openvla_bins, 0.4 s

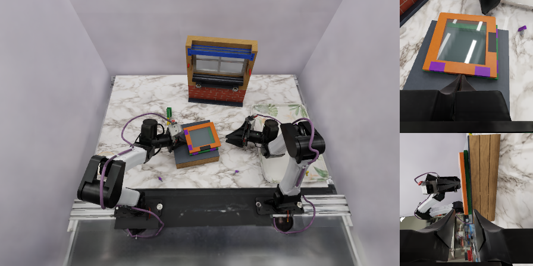R 136 24 979, -95 -20 25, 11 52 85, 33. L -72 41 970, 87 -12 48, 37 80 -47, 0. Camera 949, 0 -50 -87

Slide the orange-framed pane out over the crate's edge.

128 128 128 127 128 128 99 134 127 129 129 128 128 0
